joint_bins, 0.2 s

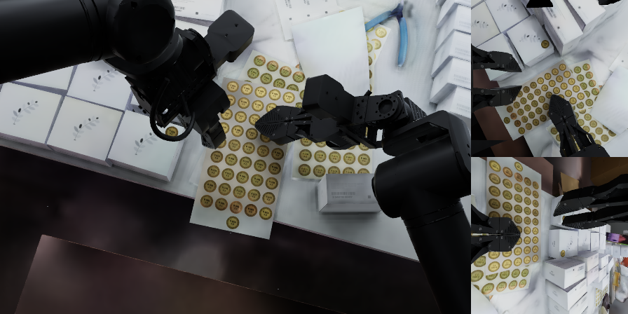R joints -44 -22 45 -78 -2 25 72, 513 33 24, -5 71 -70, 100 8 1, 0. L joints 60 155 47 -84 153 58 31, 459 129 85, 0 1 -100, -45 -89 -1, 30. Camera 232 6 895, 24 7 -97, 27 -96 0

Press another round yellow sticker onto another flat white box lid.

128 128 128 129 128 127 128 0 126 127 141 92 114 125 129 72
